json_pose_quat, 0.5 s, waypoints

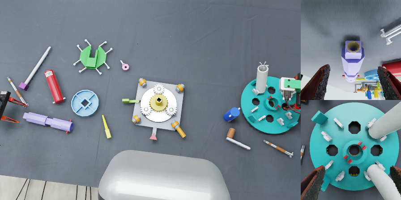R 459 -413 148, 3 26 -96, 100 -8 1, 75. L 324 515 56, -8 -57 -82, 99 -14 0, 55. Camera 159 23 1027, 26 3 -96, 10 -99 0
{"right": {"position": [0.459, -0.413, 0.148], "rotation": [0.088, -0.728, -0.673, -0.099], "gripper": 0.075}, "left": {"position": [0.324, 0.515, 0.056], "rotation": [0.198, 0.719, 0.625, -0.231], "gripper": 0.055}}

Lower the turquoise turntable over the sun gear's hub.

{"right": {"position": [0.458, -0.414, 0.118], "rotation": [0.090, -0.727, -0.673, -0.097], "gripper": 0.076}, "left": {"position": [0.324, 0.516, 0.056], "rotation": [0.202, 0.720, 0.623, -0.230], "gripper": 0.057}}
